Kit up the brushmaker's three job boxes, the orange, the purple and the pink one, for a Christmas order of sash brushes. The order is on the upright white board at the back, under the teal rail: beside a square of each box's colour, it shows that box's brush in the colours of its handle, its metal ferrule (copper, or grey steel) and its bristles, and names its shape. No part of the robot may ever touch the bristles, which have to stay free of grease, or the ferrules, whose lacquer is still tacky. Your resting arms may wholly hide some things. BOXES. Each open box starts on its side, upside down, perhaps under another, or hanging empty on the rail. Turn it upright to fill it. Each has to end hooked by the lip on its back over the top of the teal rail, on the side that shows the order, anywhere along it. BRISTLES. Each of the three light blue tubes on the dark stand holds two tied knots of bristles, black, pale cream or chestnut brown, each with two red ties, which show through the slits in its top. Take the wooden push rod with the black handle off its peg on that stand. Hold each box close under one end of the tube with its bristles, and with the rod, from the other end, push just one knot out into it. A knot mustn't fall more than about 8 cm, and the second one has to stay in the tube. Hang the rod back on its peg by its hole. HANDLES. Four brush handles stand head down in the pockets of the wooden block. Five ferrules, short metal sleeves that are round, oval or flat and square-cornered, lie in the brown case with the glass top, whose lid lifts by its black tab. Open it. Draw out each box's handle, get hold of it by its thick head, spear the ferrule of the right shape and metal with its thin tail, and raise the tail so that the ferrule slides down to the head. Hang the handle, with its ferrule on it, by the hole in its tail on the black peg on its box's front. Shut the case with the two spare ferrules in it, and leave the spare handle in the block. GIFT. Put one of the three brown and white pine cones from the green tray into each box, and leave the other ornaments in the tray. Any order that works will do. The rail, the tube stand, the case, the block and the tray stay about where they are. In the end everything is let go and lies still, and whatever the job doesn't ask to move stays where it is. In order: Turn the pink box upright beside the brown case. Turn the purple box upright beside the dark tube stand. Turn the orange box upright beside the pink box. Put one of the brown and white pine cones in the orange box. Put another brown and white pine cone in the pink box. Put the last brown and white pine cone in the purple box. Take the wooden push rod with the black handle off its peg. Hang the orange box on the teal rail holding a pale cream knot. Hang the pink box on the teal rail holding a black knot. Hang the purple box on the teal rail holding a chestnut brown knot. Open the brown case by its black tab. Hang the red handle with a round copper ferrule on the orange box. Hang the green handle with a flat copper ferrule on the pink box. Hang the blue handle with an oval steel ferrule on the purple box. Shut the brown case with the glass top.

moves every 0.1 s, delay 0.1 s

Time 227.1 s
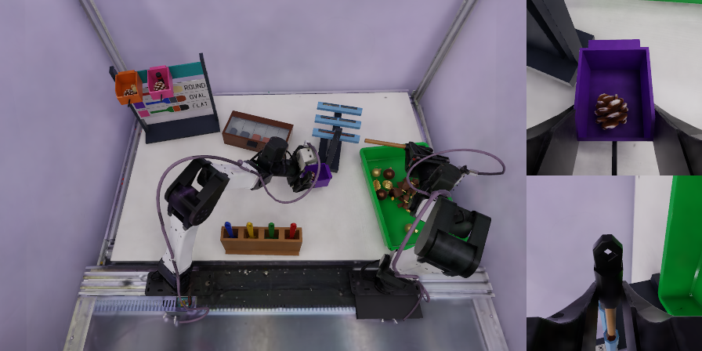C561 R613704389519519596496598481022 L536726376590542516518498402066

L477472519504510499490
L472471525504510499490
L477474520504508499490
L474480521503508500490
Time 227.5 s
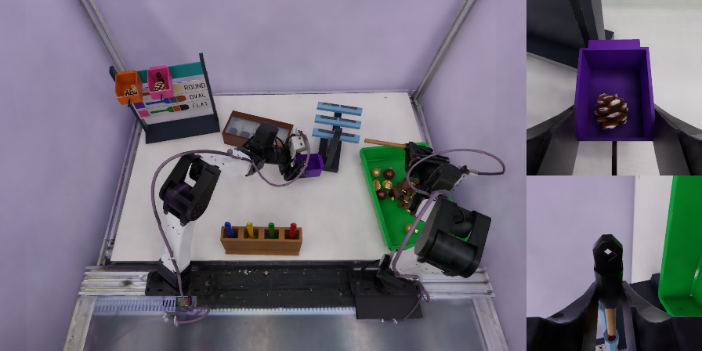C561 R613704389519519596496598481022 L529720384590541512514500401066

L475487518501509500490
L474487523501510500490
L479491516500509500490
L478493520499509499490
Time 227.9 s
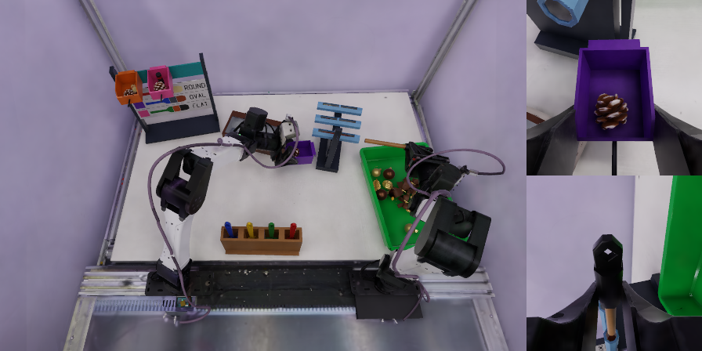C561 R613704389519519596496598481022 L523716393591540511510503401066

L482493520499511497490
L485490524499512496490
L487491515499510496490
L498492503498509497490
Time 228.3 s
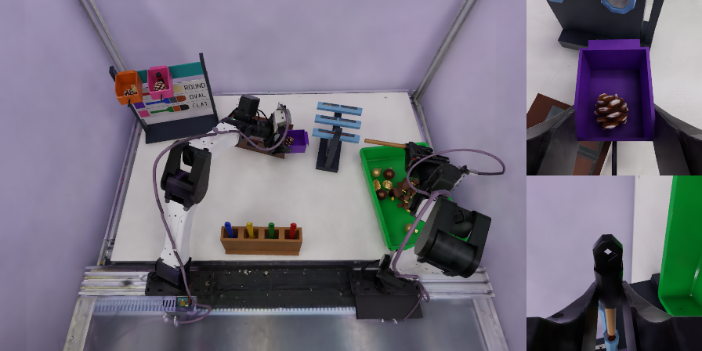C561 R613704389519519596496598481022 L518715404592539507505504400066

L510493492497509497490
L517491492498509497490
L519492489498508497490
L517493487498507497490
